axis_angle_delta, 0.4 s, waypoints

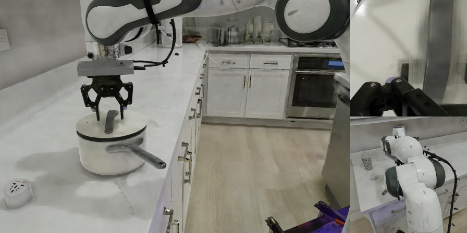R 513 465 141, -1 -1 -100, 29 96 -1, 60. Camera -272 630 449, 84 -40 -37, -43 -90 0

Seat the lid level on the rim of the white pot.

position: 0.0 -0.1 -0.1; rotation: -0.53 0.00 -0.85 0.1; gripper: 2.0
